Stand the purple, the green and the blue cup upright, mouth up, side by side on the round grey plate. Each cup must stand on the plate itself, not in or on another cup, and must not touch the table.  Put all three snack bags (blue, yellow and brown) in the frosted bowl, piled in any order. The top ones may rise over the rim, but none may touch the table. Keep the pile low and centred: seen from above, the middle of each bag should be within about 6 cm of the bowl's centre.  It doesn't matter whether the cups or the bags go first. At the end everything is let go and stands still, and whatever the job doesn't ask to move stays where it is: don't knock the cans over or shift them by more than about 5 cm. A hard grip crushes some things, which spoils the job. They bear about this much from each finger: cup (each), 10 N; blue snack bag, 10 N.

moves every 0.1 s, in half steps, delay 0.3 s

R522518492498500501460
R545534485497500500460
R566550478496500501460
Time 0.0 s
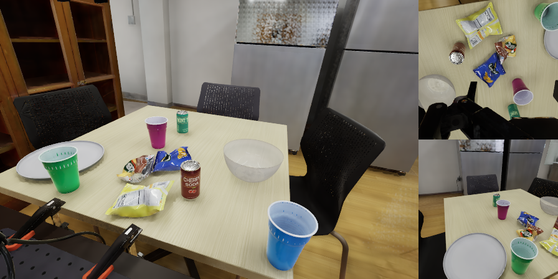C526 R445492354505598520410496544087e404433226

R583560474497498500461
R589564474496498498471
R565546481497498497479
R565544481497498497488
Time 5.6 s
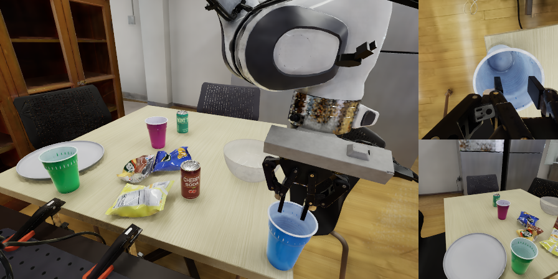C526 R540573321499600499411500545035e457429306

R507500502
R504500502
hold
hold
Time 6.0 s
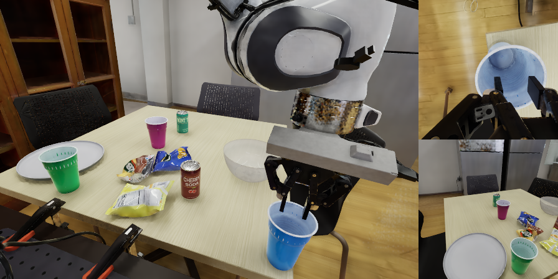C526 R542573321500600500411500545035e457429306

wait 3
R499506498
R499512498
R499512498
R497516497
R497518497
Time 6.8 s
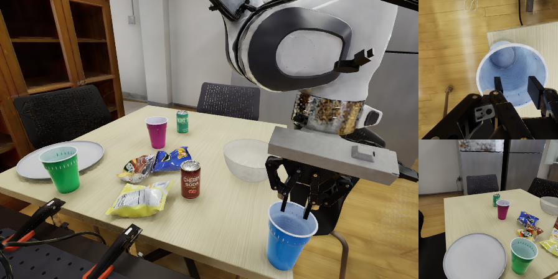C526 R542573321500600500411500545035e458429306

R499514498
R499516498
R499516498
R502514499
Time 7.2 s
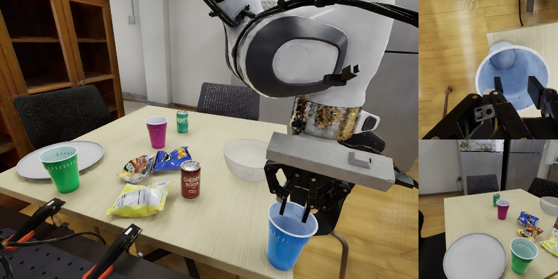C526 R542576321500600500411500545035e459430307

R502514499
R502516499
R502512499
R502514499500498500517
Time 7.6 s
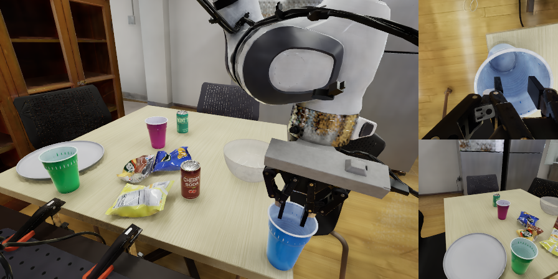C526 R541578321500600500411500545035e460431308

R503516500500498500517
R501518502500500500514
R503520500500500500506
R503516500
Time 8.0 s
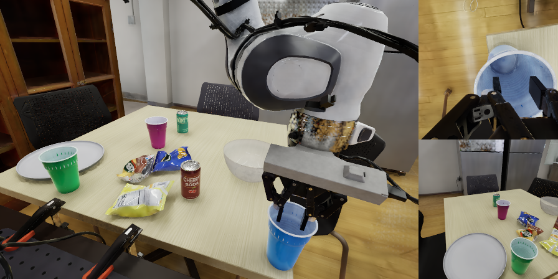C526 R541580321500600500410500544043e461432309

R503514500
R503514500
R500514500
R499516498
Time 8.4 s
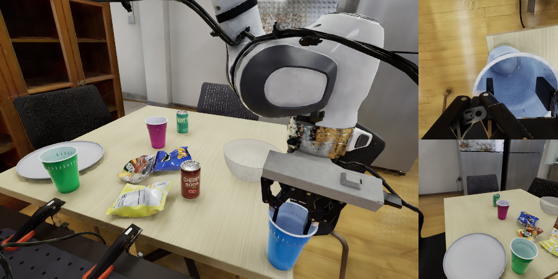C526 R541582321500600500410500544053e462433310

R499514498
R499514498
R499512498
R500512497
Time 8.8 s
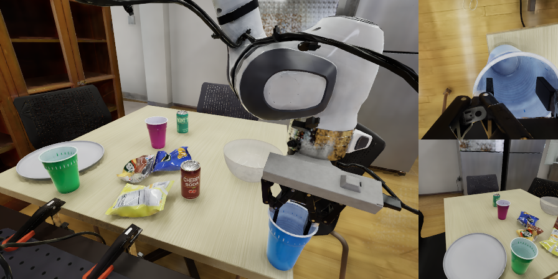C526 R542583321500600501410500544053e463434310

R500512497
R500512497
R500512497
R497510497
R499494498
R499476498
R499448498
R499422498
R493424498
R486438499
R480458498
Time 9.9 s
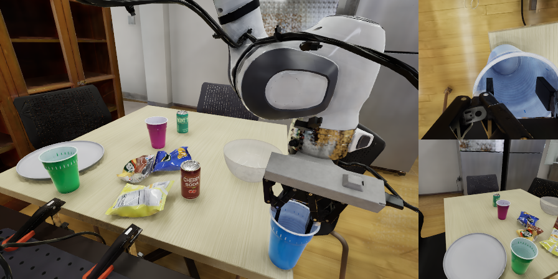C526 R543582321501600501410501544053e463434310

R476476494
R477484491495502504500
R477484491495502504500
R479484494
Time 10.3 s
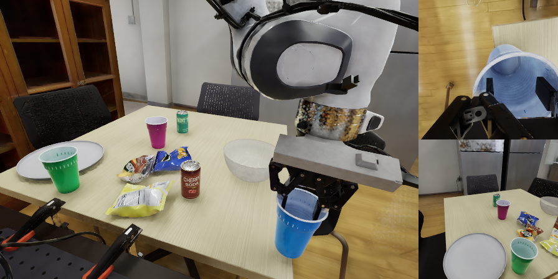C526 R545575322502600502410501543053e460431307

R485484497
R490488498
R496494498
hold
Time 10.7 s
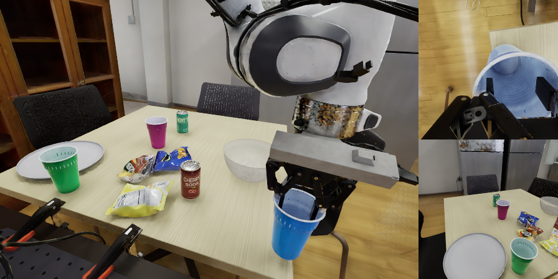C526 R543575321500600500410500544053e459430307

hold
R503504500
R506504500
R506504500
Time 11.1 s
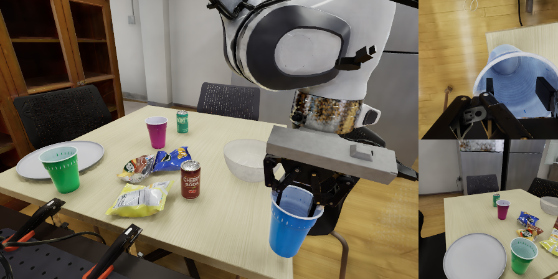C526 R541573321500600500410500544053e457428305

R506504500
R506504500
R506504500
R506504500
R506504500
R506504500
R506504500
R506502500
R504502502
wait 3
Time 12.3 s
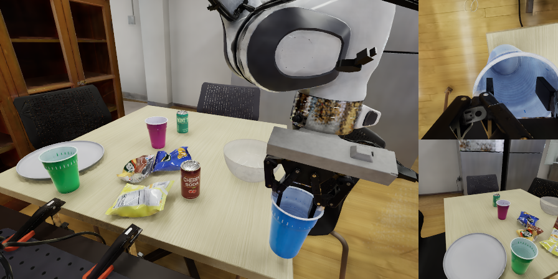C526 R542573321500600500410500544053e458429306

hold
R472494513
R445488525
R443488525
R424480534
R414474534
R401470535
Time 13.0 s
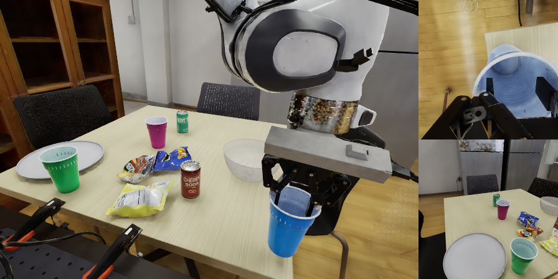C526 R540574323499600499410500544053e457428306

R414470526
R410470524
R407468524
R400468527
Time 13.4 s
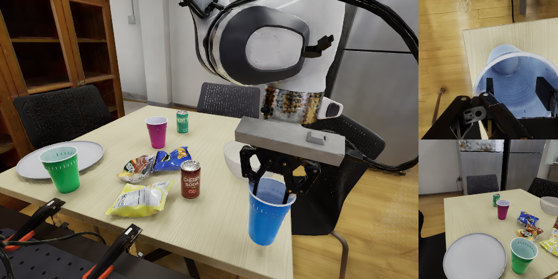C526 R530573329499600498410500543053e452426305

R414472523
R411472526506504500500
R410472527506504500500
R404472529504502499500
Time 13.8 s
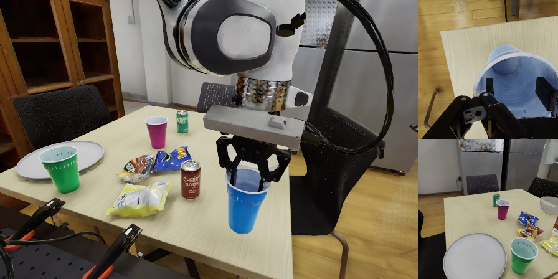C526 R519570334500600497410501543053e446422301

R417476523504502499500
R411476526507502499500
R408474528507502499500
R398474534507502499500
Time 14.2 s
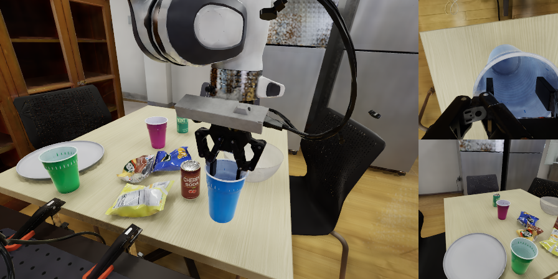C526 R509568338500600497410501543053e442419296

R412476530506502500500
R410476530507502502500
R408476531506502500500
R401474532
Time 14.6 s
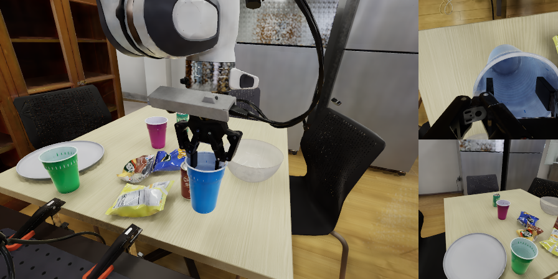C526 R498565343501600497410502543053e438417291

R413478524
R410476524
R407476524
R399474526
